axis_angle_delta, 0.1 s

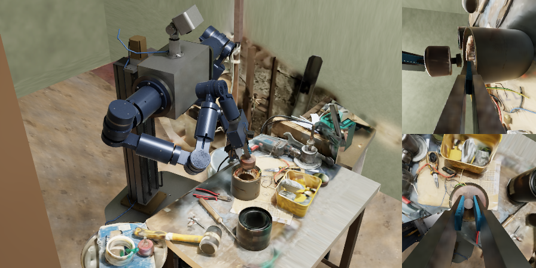R 439 -68 201, 37 11 -92, 28 -96 0, 14. L 399 -28 112, 64 -73 -24, -16 18 -97, 0. Base. Head 5 58. Camera 951 -1453 1295, -38 73 -56, 89 46 0

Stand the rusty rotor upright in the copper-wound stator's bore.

right position: 0.0 0.0 0.0; rotation: 0.68 0.73 0.02 0.1; gripper: 0.0
left position: 0.0 0.0 -0.2; rotation: 0.38 0.91 0.17 0.5
base: 0.0 0.0 0.0
head: -0.1 -0.1
